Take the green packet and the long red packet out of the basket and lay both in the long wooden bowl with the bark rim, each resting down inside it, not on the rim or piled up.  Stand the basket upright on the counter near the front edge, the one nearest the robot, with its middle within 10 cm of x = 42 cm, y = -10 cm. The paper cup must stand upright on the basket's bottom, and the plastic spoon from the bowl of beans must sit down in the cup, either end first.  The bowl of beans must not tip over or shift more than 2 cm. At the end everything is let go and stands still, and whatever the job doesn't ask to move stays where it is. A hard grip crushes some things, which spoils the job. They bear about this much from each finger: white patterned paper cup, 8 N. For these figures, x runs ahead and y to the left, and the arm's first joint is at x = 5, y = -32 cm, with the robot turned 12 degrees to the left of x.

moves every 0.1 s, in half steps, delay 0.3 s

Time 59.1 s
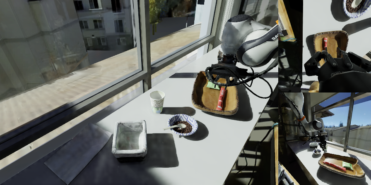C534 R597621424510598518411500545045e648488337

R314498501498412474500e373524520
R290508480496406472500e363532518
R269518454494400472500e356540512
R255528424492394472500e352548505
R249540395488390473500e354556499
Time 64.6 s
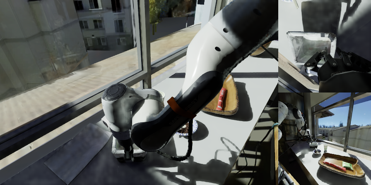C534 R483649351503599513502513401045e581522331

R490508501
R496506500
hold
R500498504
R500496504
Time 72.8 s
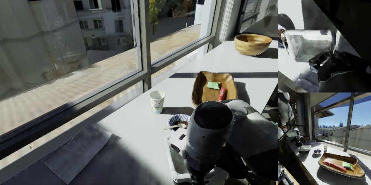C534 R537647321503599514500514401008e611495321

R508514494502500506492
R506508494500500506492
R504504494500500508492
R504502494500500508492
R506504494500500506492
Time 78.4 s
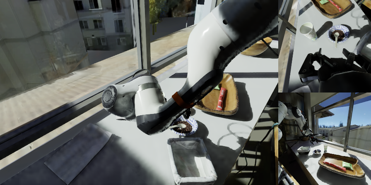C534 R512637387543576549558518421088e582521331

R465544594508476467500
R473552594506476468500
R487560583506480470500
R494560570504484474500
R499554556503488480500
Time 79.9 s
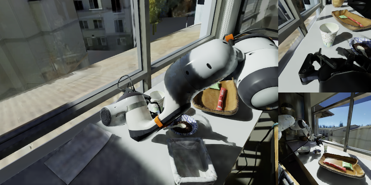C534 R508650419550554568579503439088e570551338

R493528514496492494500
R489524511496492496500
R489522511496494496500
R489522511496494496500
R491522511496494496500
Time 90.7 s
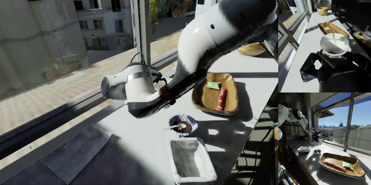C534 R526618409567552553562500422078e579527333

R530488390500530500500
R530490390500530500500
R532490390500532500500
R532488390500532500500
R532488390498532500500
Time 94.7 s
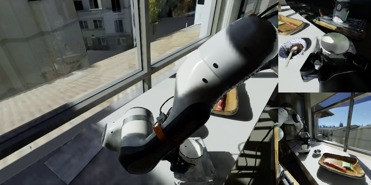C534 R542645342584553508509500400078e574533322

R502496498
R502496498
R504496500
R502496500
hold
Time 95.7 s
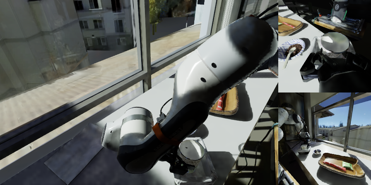C534 R542645341585553506507500400078e574534323

R500500500500500500510
R500500500500500500507
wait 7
R478486499
R454470497
R434460496
R422456495
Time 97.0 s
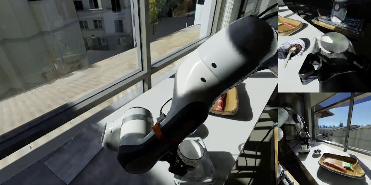C534 R541645341585553506507500400088e574534323

R418462507498496502500
R419470521498494504500
R433490548494486508500
R448504575493480512500
R464514598493474514500
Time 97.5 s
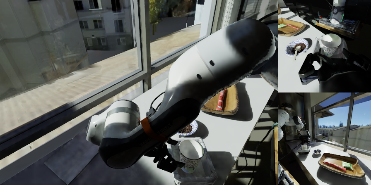C534 R531636340584554506507501400088e572538323

R470518608495472516500
R470520610495470520500
R474518608495468520500
R480514605495466520500
R484508603495466520500
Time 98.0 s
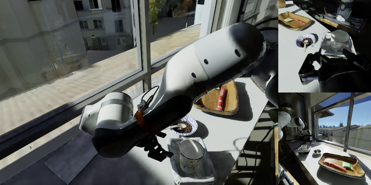C534 R522637351579560511515499401088e571542326

R488504597493468518500
R493500587493470516500
R496500574495474514500
R499498552497478510500
R501496544497480510500
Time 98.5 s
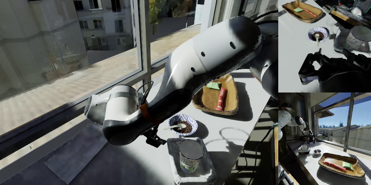C534 R517641367571568520527499404088e572540330

R498496540498480508500
R498496540498480508500
R500496540498482508500
R500496538498482508500
R502496536498482508500
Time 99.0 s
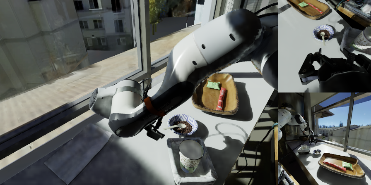C534 R516642376564573523535499406088e574536332

R500496536498482506500
R502494532498482506500
R502494528498484504500
R503494522498486504500
R503492518500486504500
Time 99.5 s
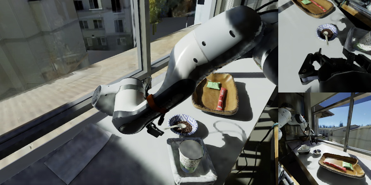C534 R515642380561575525538500407088e574535333

R503492516500486504500
R503492516500488504500
R503492516500488502500
R505494512498490502500
R508496506498492500500
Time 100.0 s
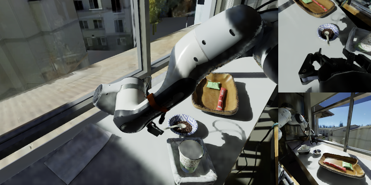C534 R515642381560576526539500408088e575534334

R508500504
R506504500
R502504500
R498504500
R496502500
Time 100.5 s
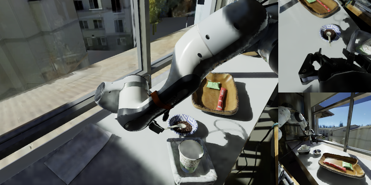C534 R515641383558577528544500410088e576531334

R496502500
R496502500
R496502500
R496502500
R496502500
R496502500
R496502500
R510520505500500500460
R527538512500500500460
R539550518500500500460
R545554519502500500462
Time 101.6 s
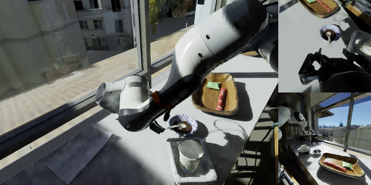C534 R516641383558577528544500410086e576531334

R543546515502500500472
R531530508502500500482
R526522506502500500493
R522518505
R522516507
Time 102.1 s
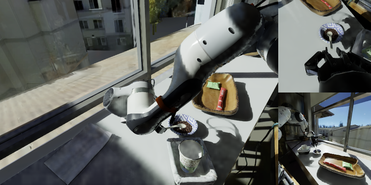C534 R520649386558577529546499411039e577531335

R524516507
R525516509
R525514509
R523514509
R520510507
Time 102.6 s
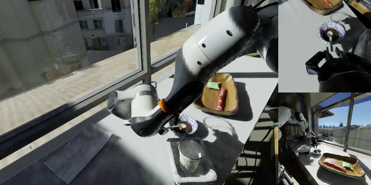C534 R523653386557577529547498412035e577531336

R516506505
R512502503
R510500503
R510500503
R510498503
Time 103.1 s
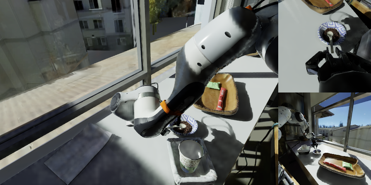C534 R525655387558577529547498412035e577531336

R508496502
R504494500
R502494498
R500494498
R500496498
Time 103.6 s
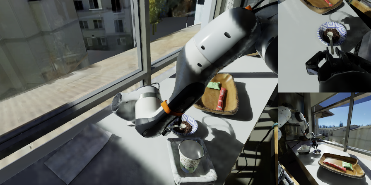C534 R526656388558576529546499411035e577531336

hold
hold
hold
hold
hold
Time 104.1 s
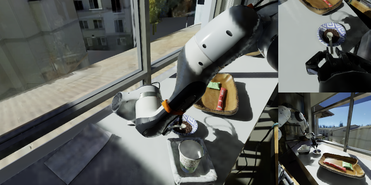C534 R526655388557576529546500411035e577530336

R500502500500500500465
R500502500500500500465
R500502500500500500469
R500502500500500500479
R500502500500500500490
R500502500500500500490
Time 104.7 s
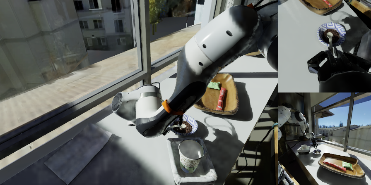C534 R526655388558576529546500411021e577530336

R500502500500500500490
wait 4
R500478500
R500456500
R500434500
R502416498
R508408496
R514404495
R516406495498498494490
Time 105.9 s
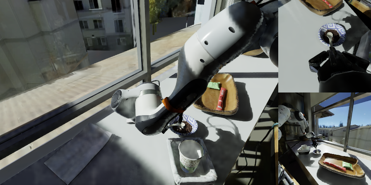C534 R525651388556577530546501411010e578528336

R516408495498498494490
R516432495496496494490
R516456495496496492490
R518474495496496492490
R516484497496498492490
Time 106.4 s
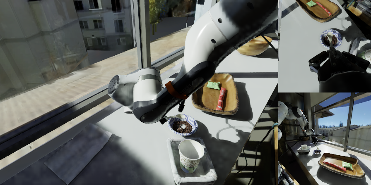C534 R524637388555578530545503411010e583521335

R514486497496498492490
R512486497496498492490
R508486498496498494490
R504488498
R500492498
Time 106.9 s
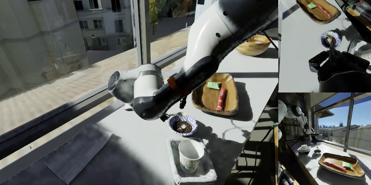C534 R525634388556577530545502411010e584519334

R498496498
hold
hold
R498504500
R498504500
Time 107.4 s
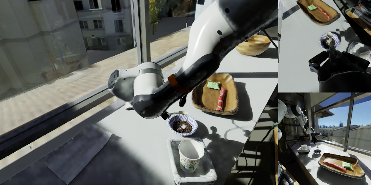C534 R527632388557576530546500411010e585518334

R498504500
R498504500
R498504500
R498504500
R498504500
R499482484491496513490
R502462468481492525490
R505442454474490536490
R515428443471488544490
R524422436469488546490
R530422432467486548490
R532426430467486548490
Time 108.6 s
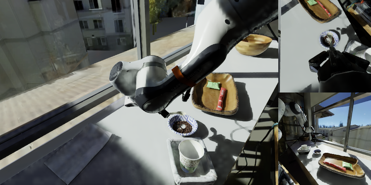C534 R524628385550583526549498413010e590513334

R532428430469486548490
R530430430469486548490
R528432430471486548490
R526432432471486548490
R526432434473486548490
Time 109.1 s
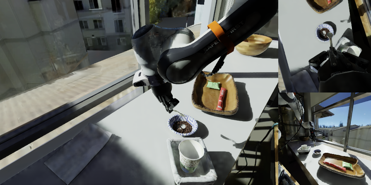C534 R526614375525596510556494417010e611497333

R526432436473486548490
R526434438475486548490
R526440436475486548490
R526448436475488548490
R530460430482492537490
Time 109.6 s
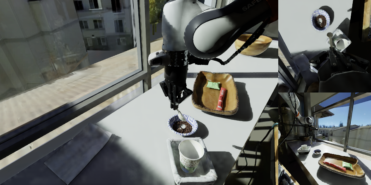C534 R527602365501600492563494422010e630489330

R530470424490494527490
R529484420497498518490
R524494424501498512490
R522502435503502510490
R515504457502504506490
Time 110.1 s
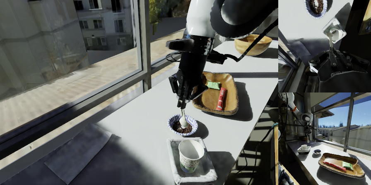C534 R530591353480595475569496428010e647487326

R512506465502506506490
R510506471502508506490
R508508471504508506490
R508506473504508504490
R508506473504508504490
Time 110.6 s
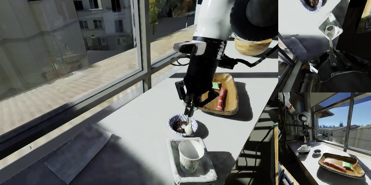C534 R533590342477594473572497431010e654487324

R509504477502508504490
R507506478502508504490
R507506480502508506490
R505504486504506506490
R505504490504506504490
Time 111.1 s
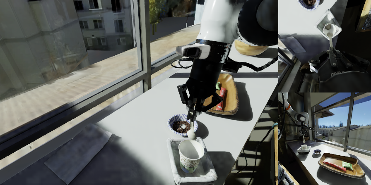C534 R534591338477594473572497430010e656487324

R504502494504508504490
R504502496504508504490
R504504498504508504490
R504504498504506504490
R504504498502506504490
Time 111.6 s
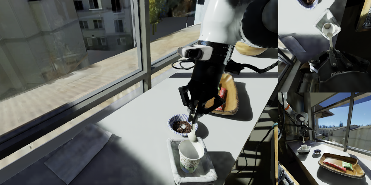C534 R534591336477594473572498430010e657487323

R504502500
hold
hold
hold
hold
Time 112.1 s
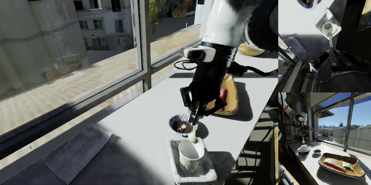C534 R535592335475593475570500428010e659488323

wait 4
R498524502
R500546502
R500568504
R500580504
R500584502
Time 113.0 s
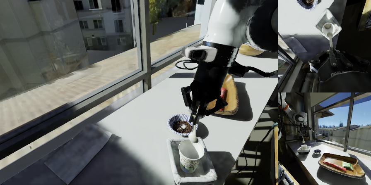C534 R535592335474593475569500427010e659488323

R498584500500494500490
R498582500500494500490
R498580502500494500490
R498576504500494502490
R498568504500494502490
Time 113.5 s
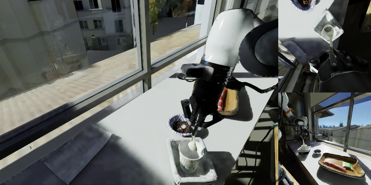C534 R536606336474594476567500426010e652487324

R498558504502494502490
R496540504502494500490
R496532502502492500490
R494528502500494502490
R494526502500494502490
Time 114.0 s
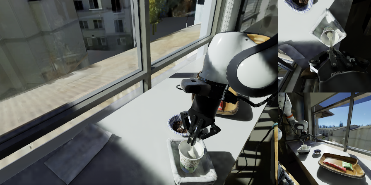C534 R537617336474593476567499426010e643487325

R494526502500494502490
R496526502500494502490
R494524502500494502490
R494524502502494502490
R494518502502494502490
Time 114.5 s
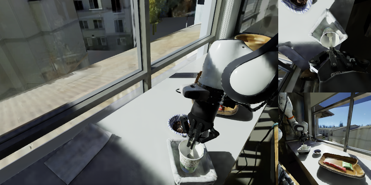C534 R537622336475594476568499426010e639488326

R494512502502494502490
R494508502502494502490
R494504502500494502490
R494504500500494502490
R494504500500494502490
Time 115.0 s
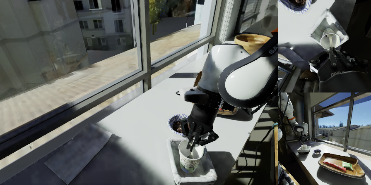C534 R537625337474594476568499426010e636488326

R494504500
R494502500
R494500502
R496500502
hold
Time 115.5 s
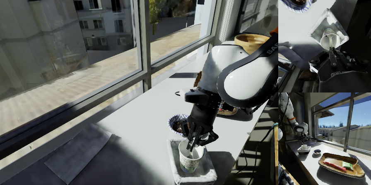C534 R537626337474593475569500428010e635488326

hold
hold
hold
R500498498500500500540
R500498498500500500540
R500498498500500500540
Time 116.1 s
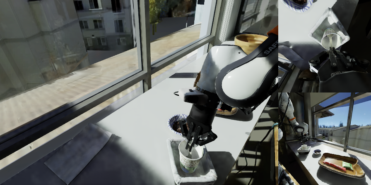C534 R536626337474593475570500428010e635488327

R502500498500500500540
R502498498500500500540
R502498498500500500540
R502498498500500500537
R502500500500500500527
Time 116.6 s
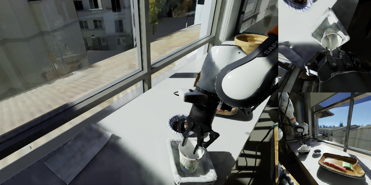C534 R536626337474593475570500428046e635488327

R504474502500500500517
R508450506500500500508
R513426509
R519410511
R525402511
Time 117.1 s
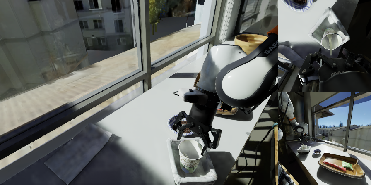C534 R536626337474593475570500428088e635488327

R527400510
R527404508
R526406506500502494500
R524410507502502494500
R524410507502502492500
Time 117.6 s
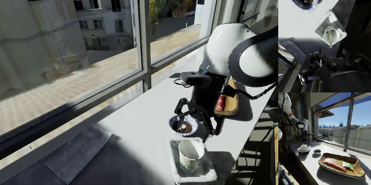C534 R536610339472593475570502429088e648487326

R522438507502502492500
R521464509502504492500
R521488509504504492500
R519500509504504492500
R518502507503502490500
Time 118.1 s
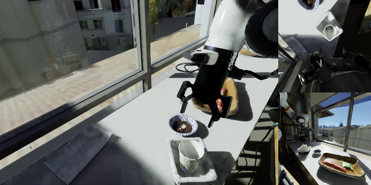C534 R537595339471592474571502429088e660488324

R518502507504502492500
R514500507504502494500
R508498504
R504496502
hold
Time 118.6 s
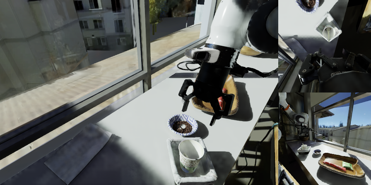C534 R538594339473593474570501429088e661488324

hold
hold
hold
hold
hold
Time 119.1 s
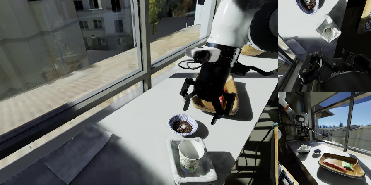C534 R539594340474594476570500428088e662488323

hold
hold
hold
hold
hold
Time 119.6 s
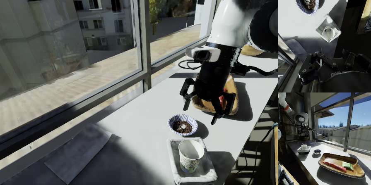C534 R539594340474594476570500428088e662488323

hold
hold
hold
hold
hold
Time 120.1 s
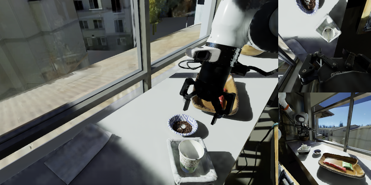C534 R539594340474594476570500428088e662488323

done
